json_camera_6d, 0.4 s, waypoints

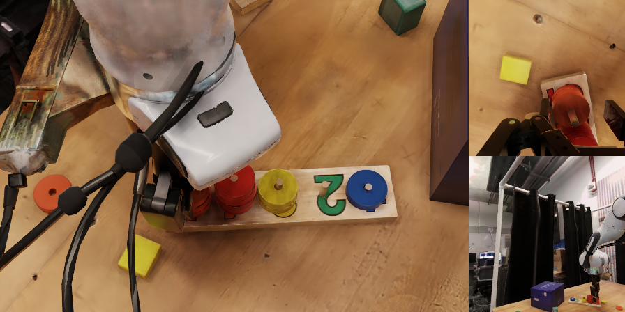R -39 21 593, 1 45 90, 21 -88 43, 56. Camera 581, 0 -45 -89
{"arm": {"position": [-0.039, 0.021, 0.593], "rotation": [-0.977, -0.186, 0.102, 0.212, -0.876, 0.434], "gripper": 0.056}}

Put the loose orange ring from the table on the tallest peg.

{"arm": {"position": [-0.051, 0.006, 0.557], "rotation": [-0.975, -0.193, 0.105, 0.220, -0.873, 0.436], "gripper": 0.057}}
